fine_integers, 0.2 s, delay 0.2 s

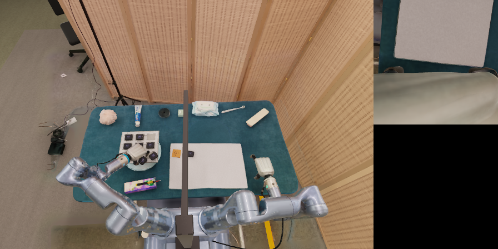R 287 -392 142, 23 38 -90, 95 9 29, 103, tips -24 69 138, -34 157 144, -32 80 87, -47 77 77, -62 78 66. L 370 256 123, -8 -11 -99, 71 -70 2, 57, tips 1 83 128, 17 134 144, 24 77 98, 36 78 78, 52 78 69. Camera -129 -8 1287, 53 -1 -85, -3 -100 -1
28711,-39245,14209,-19493,-22694,-6949,10290,-2433,6905,13756,-3366,15729,14383,-3212,8011,8734,-4683,7708,7712,-6171,7796,6647,36979,25554,12292,28313,11829,-1772,5714,110,8348,12816,1710,13387,14368,2433,7683,9806,3624,7774,7842,5201,7785,6945

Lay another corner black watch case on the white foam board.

28711,-39245,14209,-19493,-22694,-6949,10300,-2433,6905,13756,-3364,15739,14381,-3212,8011,8734,-4683,7709,7712,-6171,7796,6647,37007,25478,11002,28306,11839,-1779,6401,107,8376,12791,1712,13350,14366,2433,7683,9806,3623,7774,7841,5200,7785,6944
